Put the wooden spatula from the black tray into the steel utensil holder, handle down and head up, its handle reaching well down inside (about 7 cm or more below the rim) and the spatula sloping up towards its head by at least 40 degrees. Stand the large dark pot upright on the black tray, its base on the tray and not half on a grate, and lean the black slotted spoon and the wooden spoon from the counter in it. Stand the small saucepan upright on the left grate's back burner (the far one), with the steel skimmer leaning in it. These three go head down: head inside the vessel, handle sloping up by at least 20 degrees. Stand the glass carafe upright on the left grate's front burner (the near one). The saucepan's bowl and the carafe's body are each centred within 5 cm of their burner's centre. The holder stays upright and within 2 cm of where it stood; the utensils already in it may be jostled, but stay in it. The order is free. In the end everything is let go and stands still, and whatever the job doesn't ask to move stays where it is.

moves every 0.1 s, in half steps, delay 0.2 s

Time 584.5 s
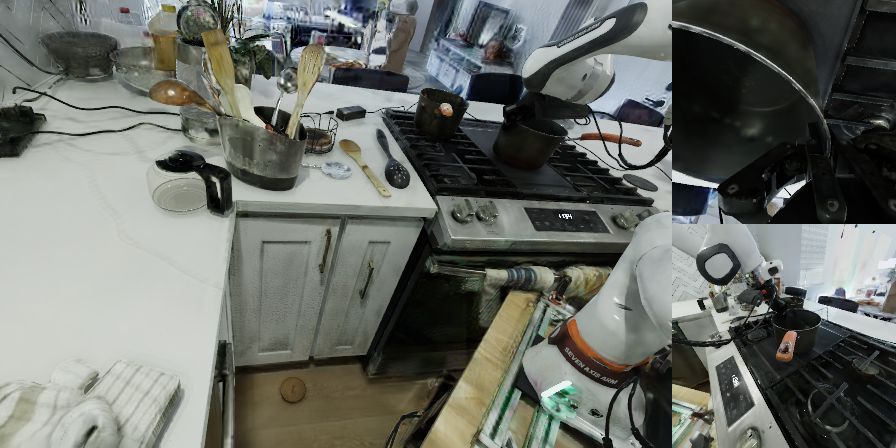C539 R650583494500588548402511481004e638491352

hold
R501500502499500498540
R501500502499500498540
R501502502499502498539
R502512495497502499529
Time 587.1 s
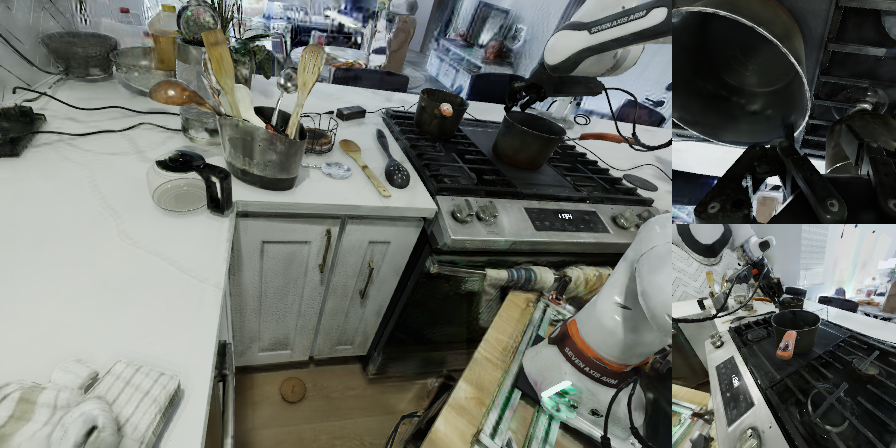C539 R642562486500588547402510482046e653490340

R414438448487504498500
R425460461485506497500
R428478470481508494500
R423488478478508496500
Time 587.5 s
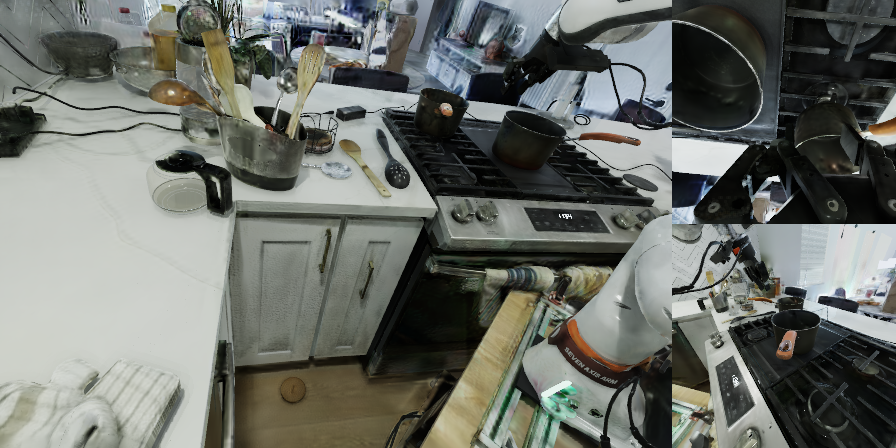C539 R630553479499591542402507482046e656490335

R412494483476510497500
R431496494480508497500
R428496497480508497500
R426498496478508498500
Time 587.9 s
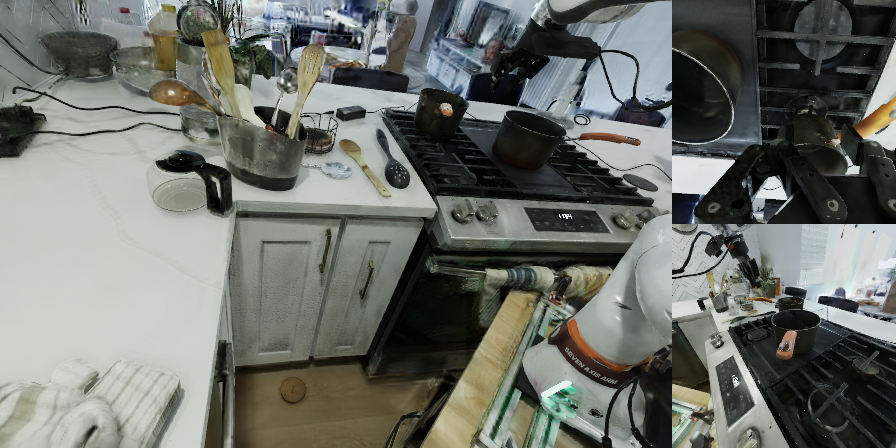C539 R617552474499595530401504485046e651489338

R413498494474510498500
R431496498480508497500
R425496499480508497500
R421500497479508495500
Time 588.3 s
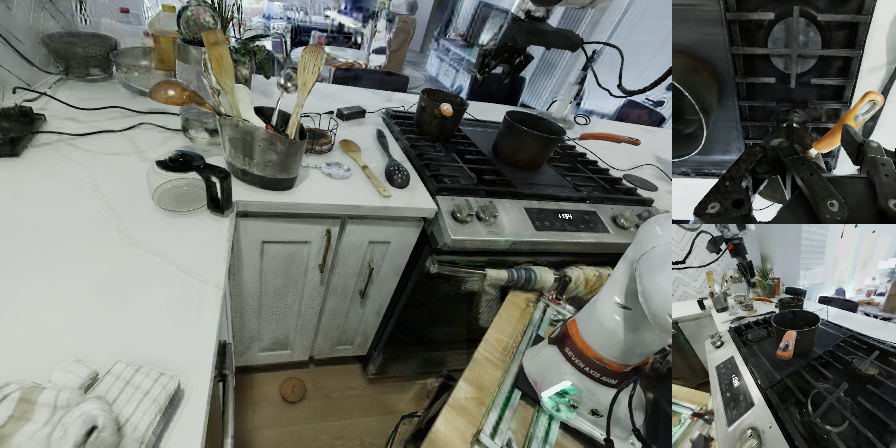C539 R606553471499598519401501488046e643489343

R410500493476510497500
R429498499482508496500
R428506502486506496500
R426514501486506496500
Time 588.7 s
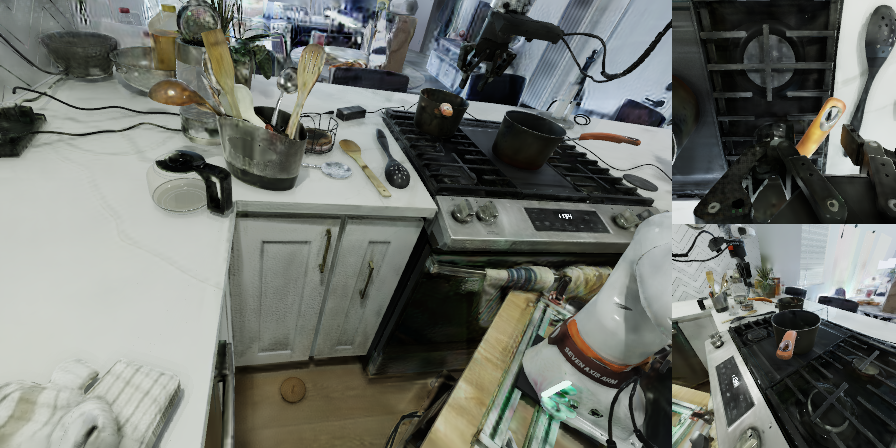C539 R595554469498600510400499490046e635490348

R416520495485506497500
R411528495486506496500
R412536497491506496500
R422538498494504497500
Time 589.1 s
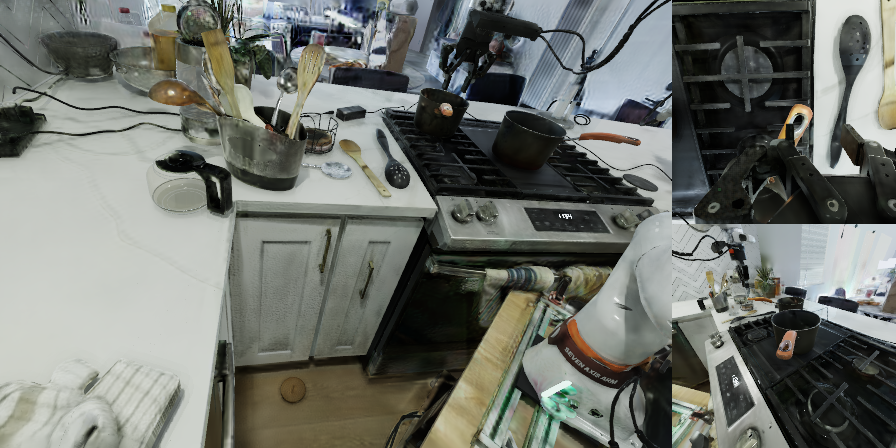C539 R582558467498600502400498493046e626493353

R441530500495504496500
R454524502
R462518505
R466514504
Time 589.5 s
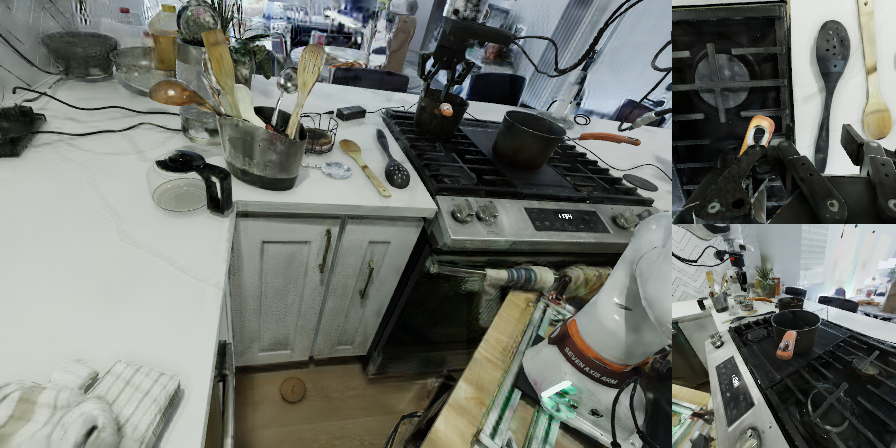C539 R574564466500600500400500493046e621495355

R468512503
R472512506
R474510507
R476510510
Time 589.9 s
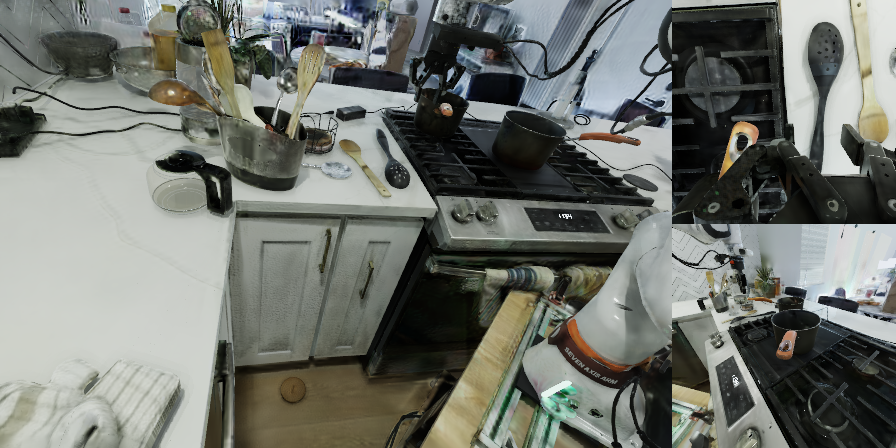C539 R570566465500600498400500494046e619496356

R474508511
R474510511
R476508510
R480504513
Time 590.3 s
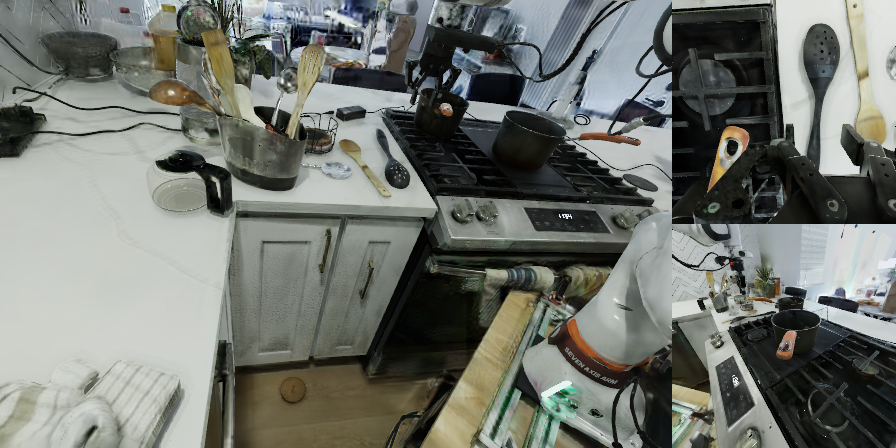C539 R568568465500600498400500494046e618496356

R484502513
R489500513
R489498513
R489498513
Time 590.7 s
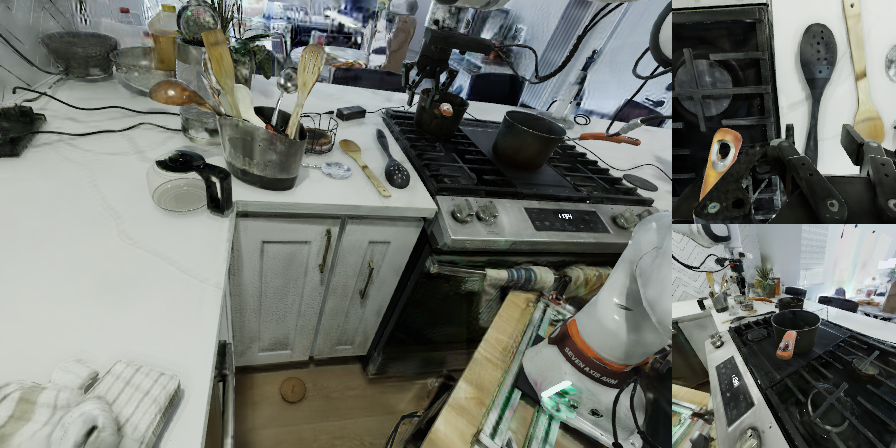C539 R567569465501600498400500494046e617496357

R490498510
R493500508
R496500505
hold
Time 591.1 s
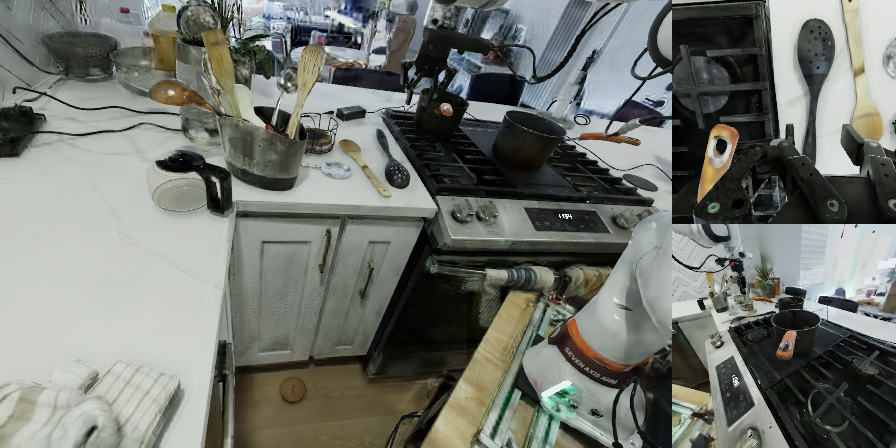C539 R566568466500600500400500495046e617497357

hold
hold
hold
R501508502
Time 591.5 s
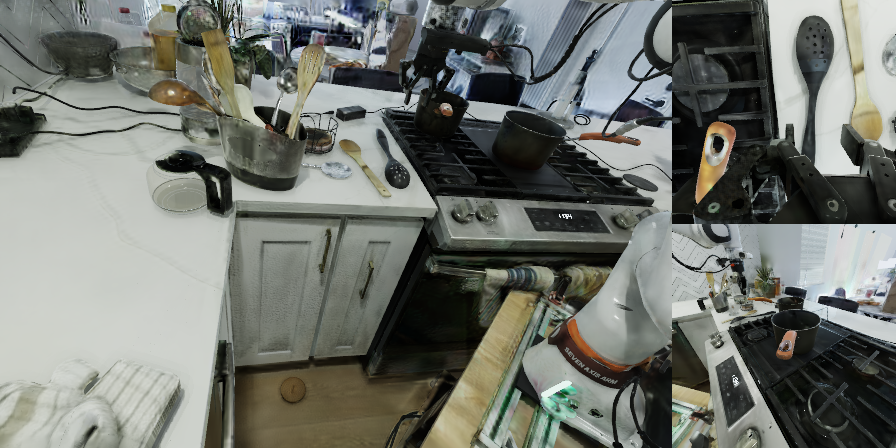C539 R565569466500600500400500495046e616497357

R499516503
R496536509
R491556514500498500500
R490578519
R489594522
R495574516
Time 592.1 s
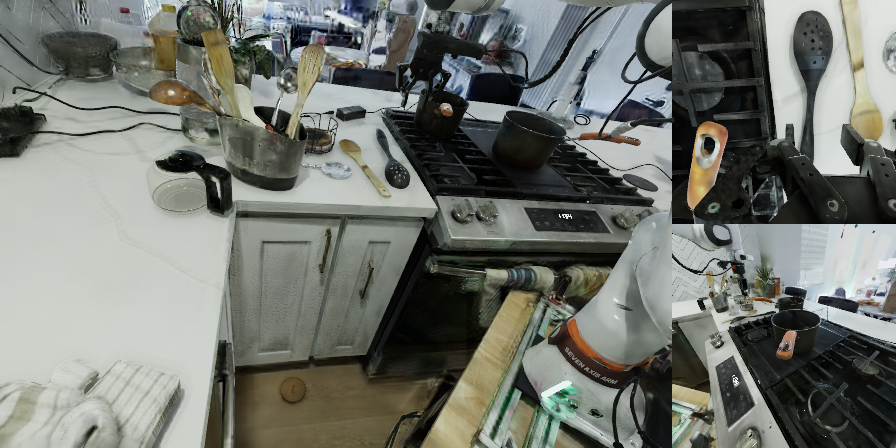C539 R563573468500600500400500495046e614499359

R495576516498494501500
R493578517499492503500
R497558511499492503500
R496566514498492501500
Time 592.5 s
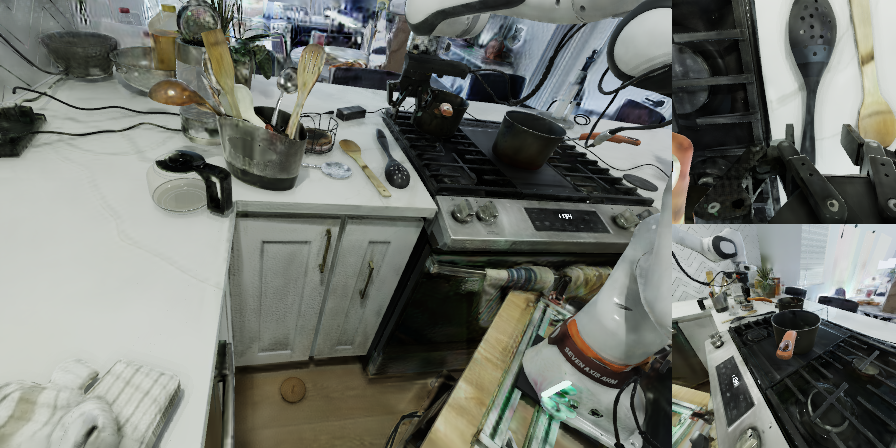C539 R561586472501600500400501496046e609502362

R494574514498492501500
R492580515499492503500
R494586514499492503500
R500580509498492501500
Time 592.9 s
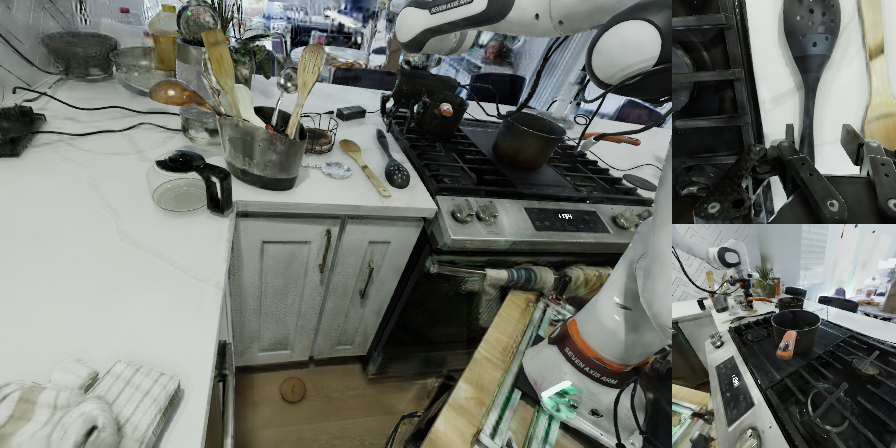C539 R559595474501600500400501495046e606505365

R504570503498492501500
R506556499499492503500
R507544496499492503500
R508532494499492503500
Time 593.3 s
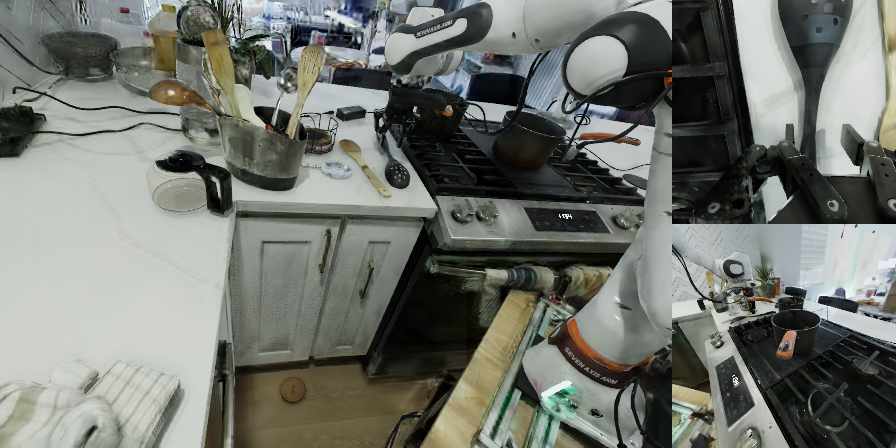C539 R558607476501600500400501495046e603509368

R507524492499492503500
R505518493499494503500
R505514493499494503500
R507510492499494503500
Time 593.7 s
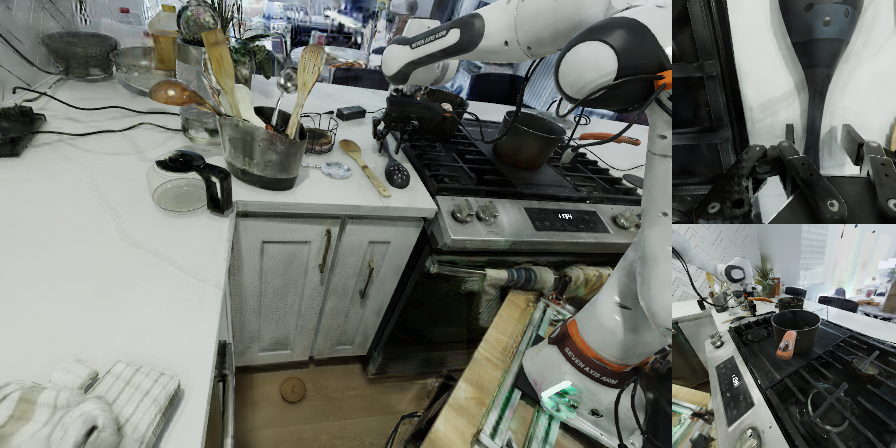C539 R558610476501600500400501494046e602510369

R507508492499494503500
R507506492499494503460
R507504492499494503460
R507504492499494503460
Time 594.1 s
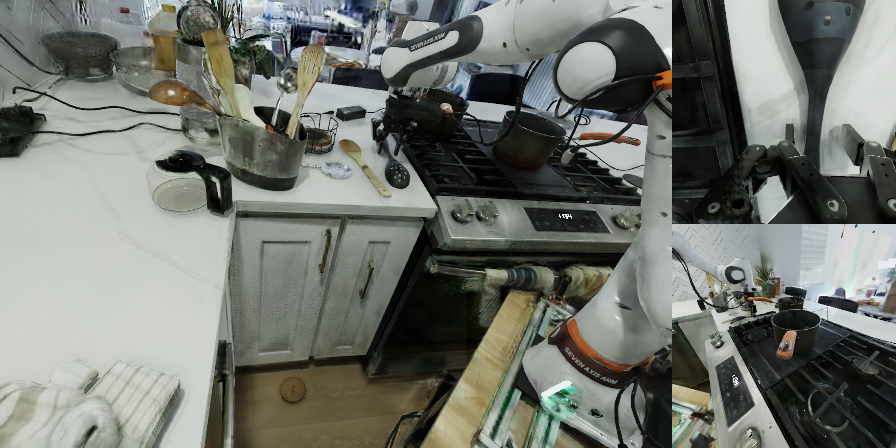C539 R558611476501600501400501494037e602510369

R507502492499494503468
R505500493499496503478
R504498491498496501481
R504498491498498501481
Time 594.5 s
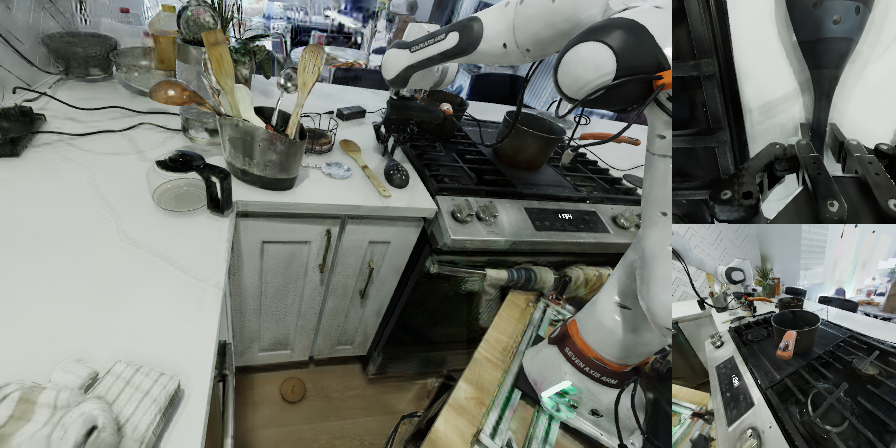C539 R559612476500600501400501492019e602510369

R502498492498498501481
R501498493
R501498493
R500498496
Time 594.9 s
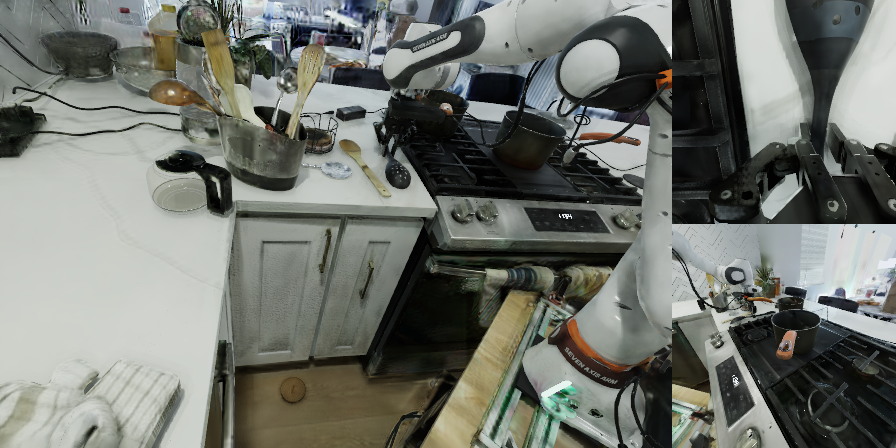C539 R559612476500600500400500491019e603509369

hold
R500490500
R501480502
R501456502
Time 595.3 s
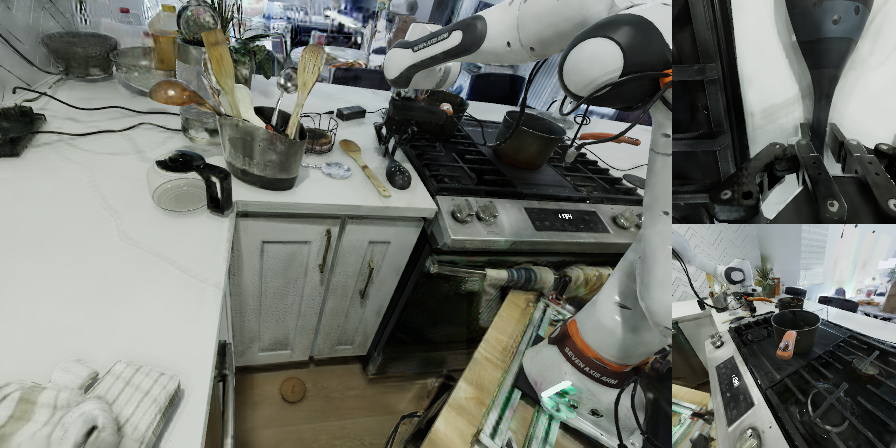C539 R559611475499600500400499491019e604508368

R501434502
R503402501
R504380500
R509366504499502494490
R510362506501504493490
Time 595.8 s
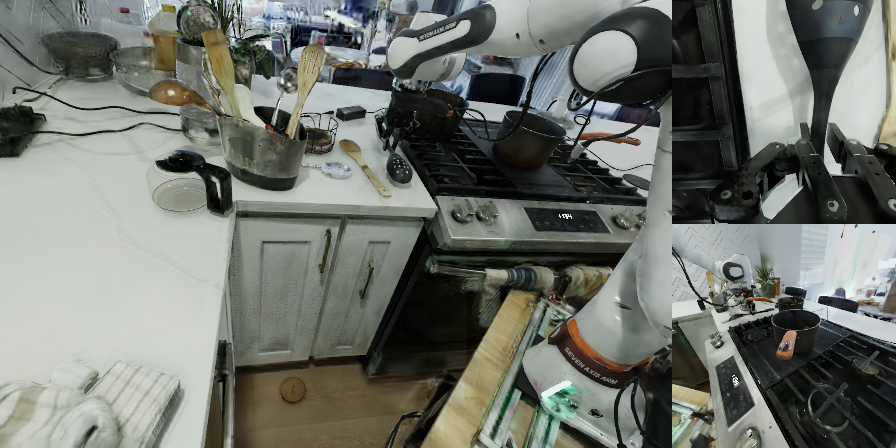C539 R557600474497600500401497490019e606506366

R513376507500504491490
R512392510500506491490
R512420510501506488490
R511444512501508488490
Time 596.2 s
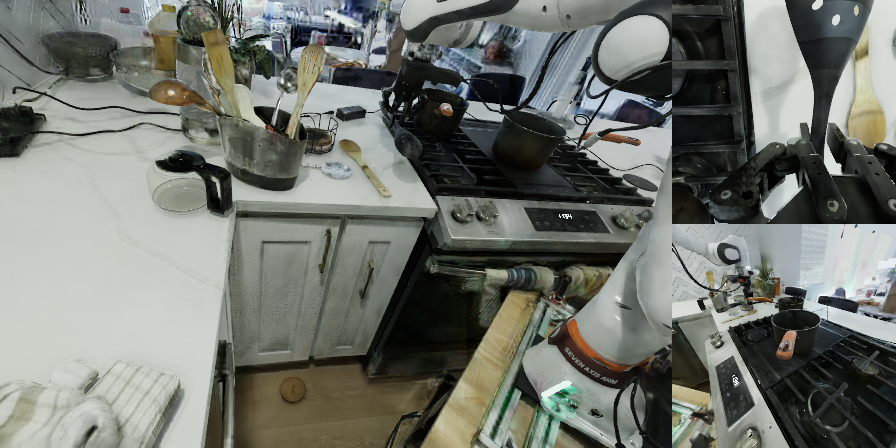C539 R558582474495600500401495489019e610503364

R510468510501508488490
R510482510501508488490
R512490510501506488490
R512492510501506488490
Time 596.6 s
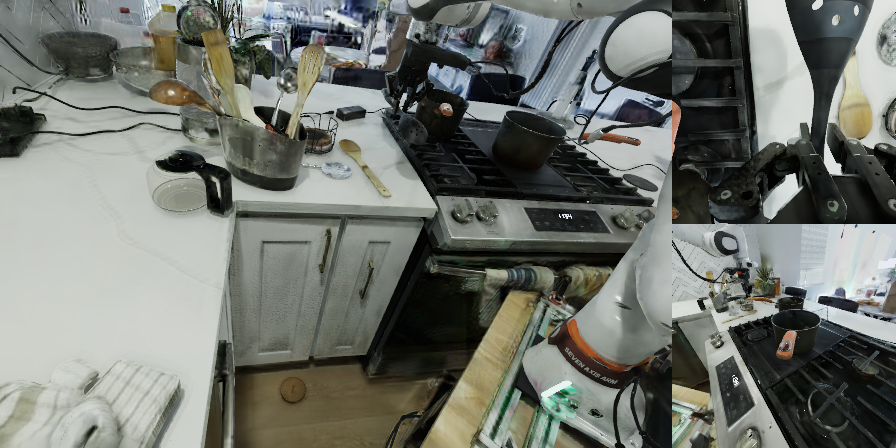C539 R557578474495600500401495489019e611502364

R512492510501506488490
R510492510501506488490
R507492512500506491490
R502496512501504493490
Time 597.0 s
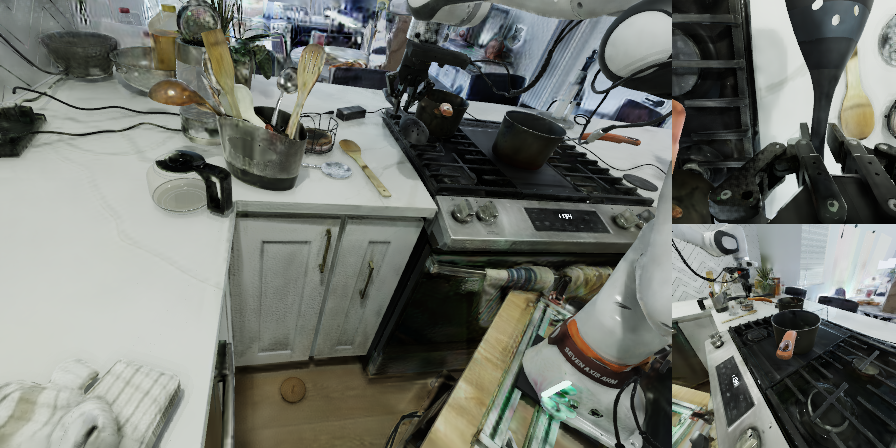C539 R559577474498600500401498490019e610503364

R499502512
R499506507
R497504504
hold
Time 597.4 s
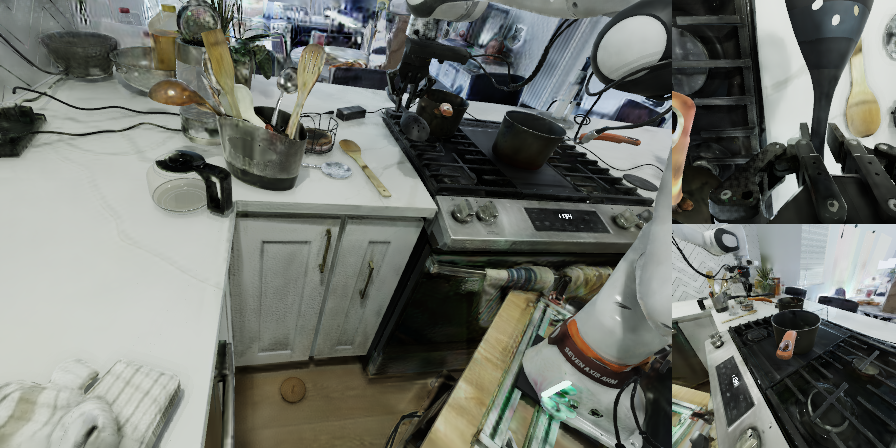C539 R559577475500600500400500492019e609504365

hold
R500496496
R500498496
R500498496
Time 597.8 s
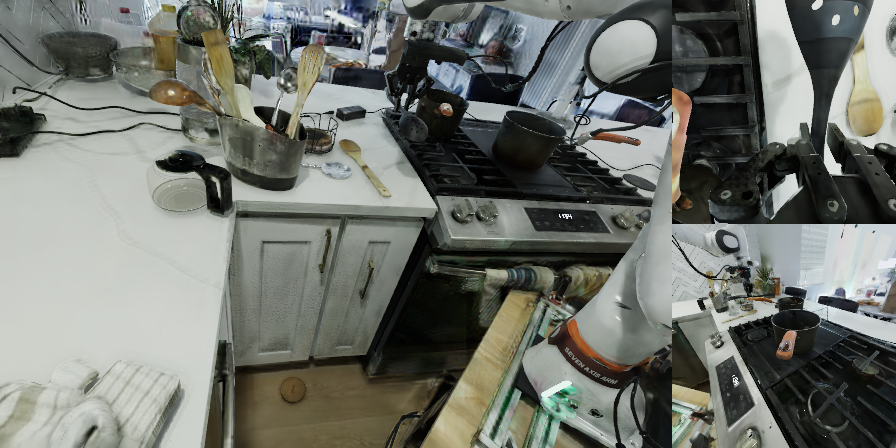C539 R559577476501600500400501492019e609504366

R500500496
R500500496
R502500495
R502500495
R502500495
R502500495
R502500495
R502500495
R502500495
R500500496
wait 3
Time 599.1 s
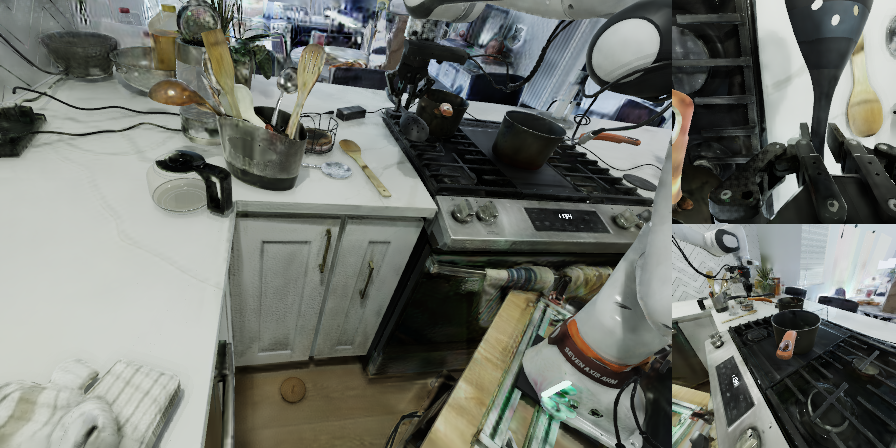C539 R559577475501600500400500492019e609504365

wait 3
R502492504
R506482506
R516456509
R525432514
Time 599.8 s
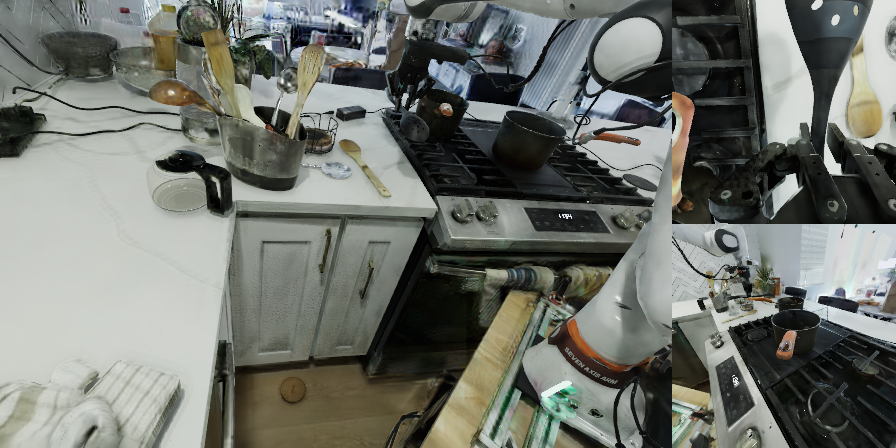C539 R559576475500600500400500492019e609504365

R544402519
R557382526
R576384537504498498490
R590396545506498499490
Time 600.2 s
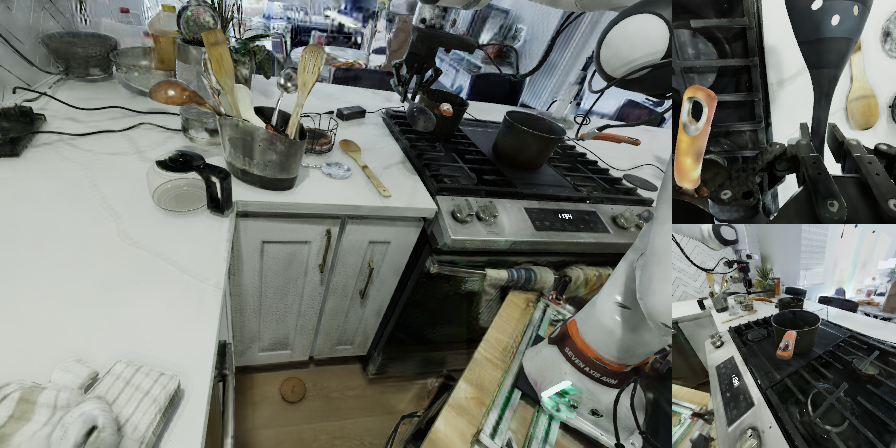C539 R564566476499600500400499493019e612502365

R595428547510498497490
R596454544510496497490
R594470541509496495490
R563484530507496496490
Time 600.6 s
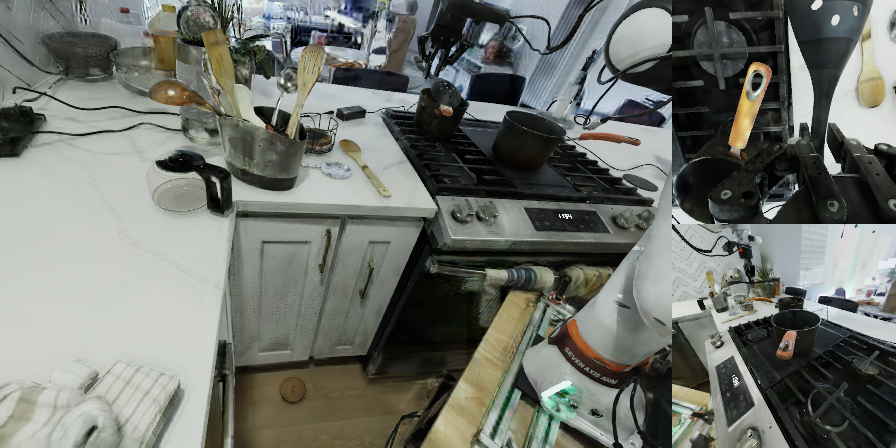C539 R577552482498600504400498494019e616501366

R564490532508496498490
R568494534511496499490
R581494541513496500490
R568494534511496499490
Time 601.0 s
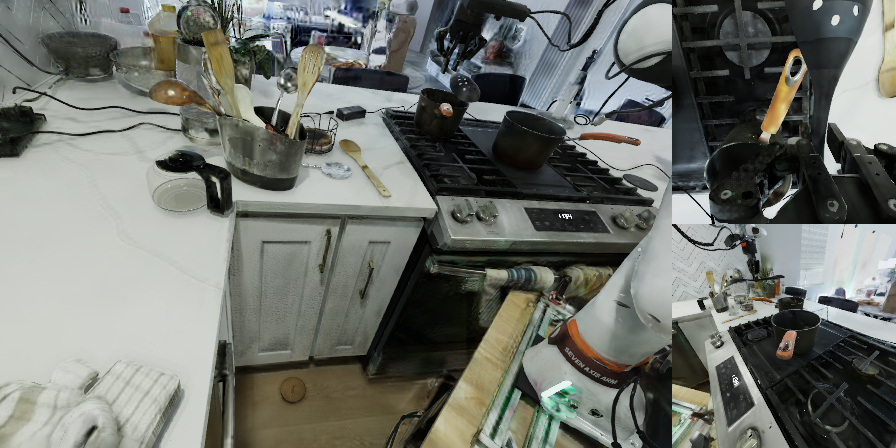C539 R588549485499600507400499493019e619500365

R572492534513496500490
R575490535513496500490
R584490539515496499490
R569492531511496499490
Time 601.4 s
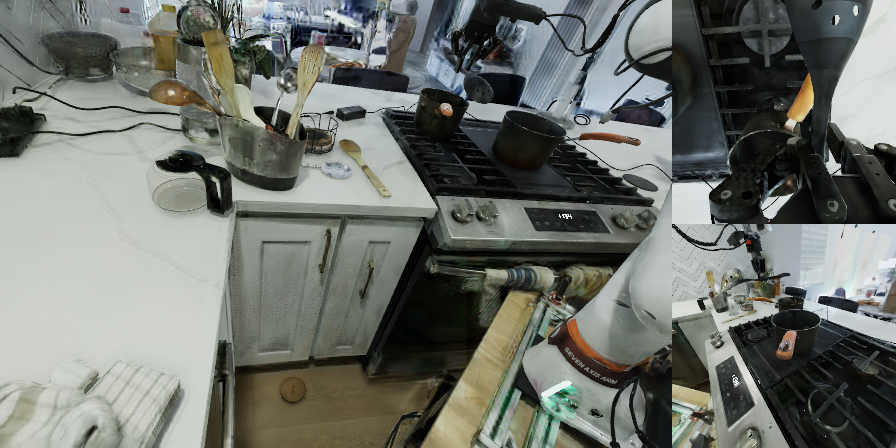C539 R599548490499599512400499494019e623498365

R571492532512496498490
R573490536513496500490
R583490542515496499490
R570492533513496500490
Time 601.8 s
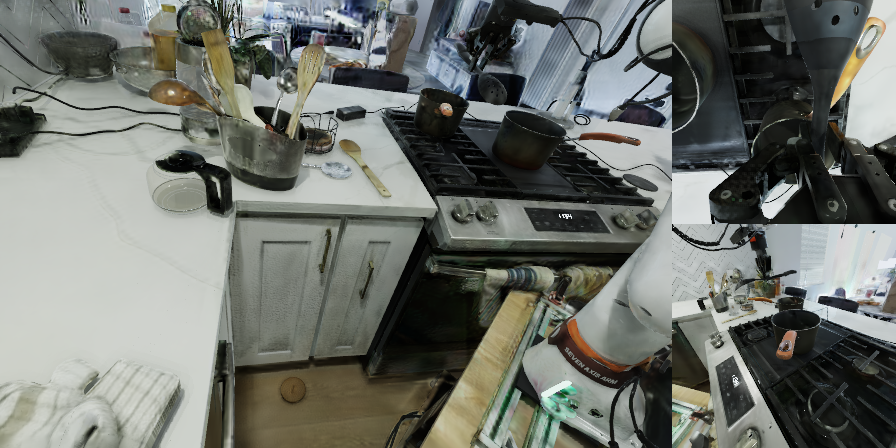C539 R610547494498599517400499494019e626497364

R571490535513496500490
R572488537513496500490
R581486541513496500490
R564490536512496501490
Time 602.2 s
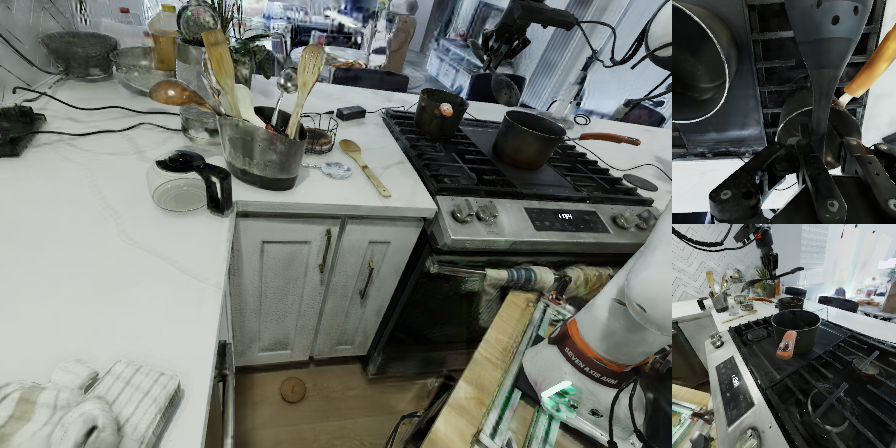C539 R623545498499597523400501494019e629497364

R566490540513496502490
R567490541514496504490
R577488547515496503490
R563490541513496502490
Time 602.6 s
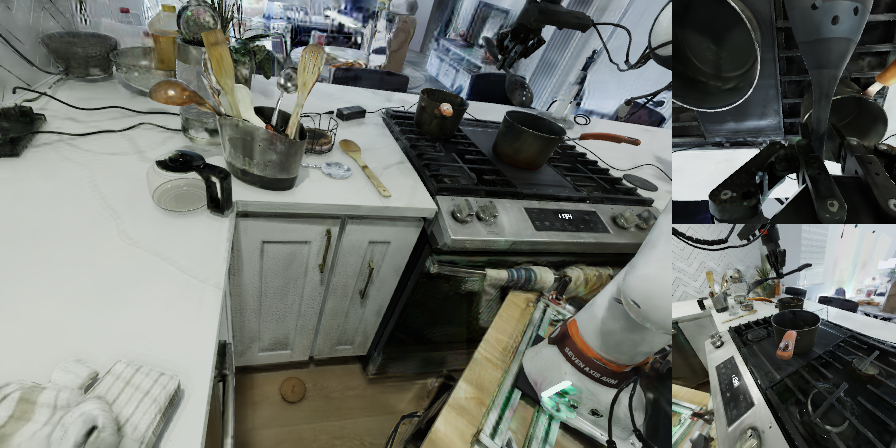C539 R634544502499596527400501494019e631497364

R566492544513496502490
R566492548514496501490
R577492556516496501490
R566494551513496500490
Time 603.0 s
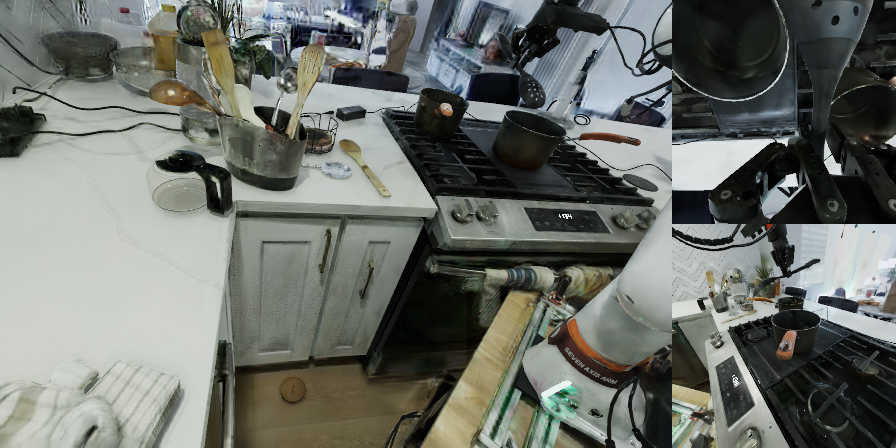C539 R643542505498595531400500494019e633497365

R569494554513496500490
R574490558513498500490
R584486564515498499490
R569488558512498496490
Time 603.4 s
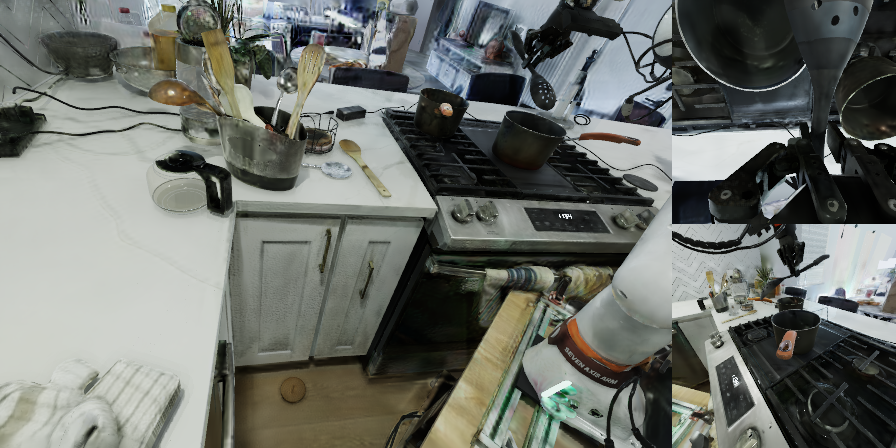C539 R654541508496593536400498494019e636497366

R573492561516496496490
R574496563520496496490
R569498561520496496490
R567514550526498498490
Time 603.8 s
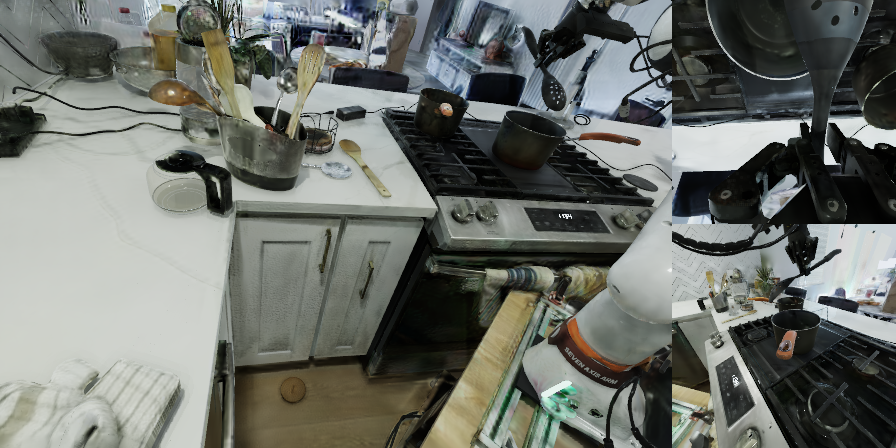C539 R666540513496590543400498494019e638498369

R561528542533498498490
R543556525538498500490
R525576505538496503490
R506590486530494502490
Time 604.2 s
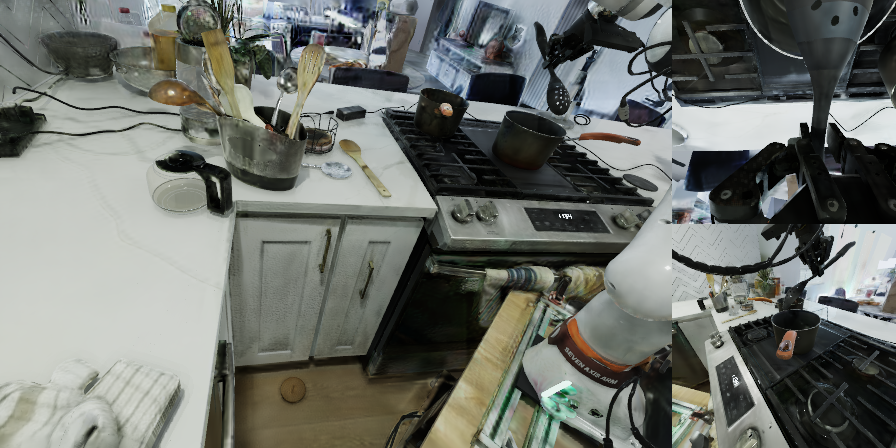C539 R676544519498583556400501495019e639498369

R493592474524494503490
R490566476517494502490
R491564478510496502490
R494560480506496499490
